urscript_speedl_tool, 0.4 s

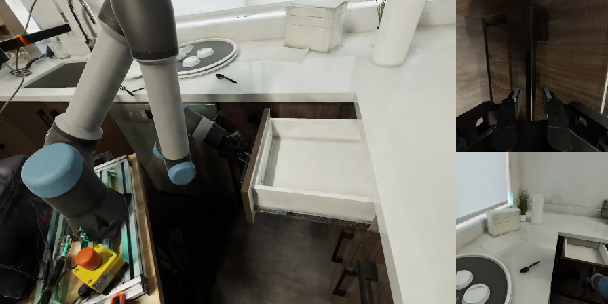R -23 531 550, 76 62 -22, 59 -79 -17, 28. Camera 420, -11 67 73, 99 16 0

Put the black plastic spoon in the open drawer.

speedl(in_tool([0.001, 0.001, -0.050, 0.00, 0.00, 0.00]), a=5)
rq_move(173)
